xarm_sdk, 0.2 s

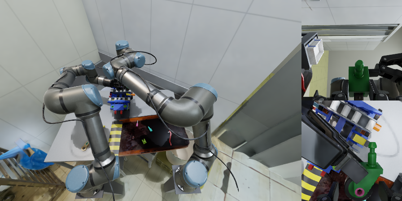R 559 81 325, -2 1 -100, 51 -86 -2, 62. L 583 100 314, -25 -97 0, 1 -1 100, 32. Camera -92 -51 951, 63 -4 -77, -4 -100 2
right.set_servo_cartesian([558.9, 81.2, 325.0, -179.0, 0.7, 30.5])
right.set_gripper_position(602)
left.set_servo_cartesian([583.3, 99.5, 314.5, 90.2, 0.5, -14.6])
left.set_gripper_position(306)

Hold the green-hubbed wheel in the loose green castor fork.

right.set_servo_cartesian([558.9, 81.2, 328.2, -179.0, 0.7, 30.6])
right.set_gripper_position(610)
left.set_servo_cartesian([583.2, 99.6, 314.5, 90.2, 0.5, -14.6])
left.set_gripper_position(0)
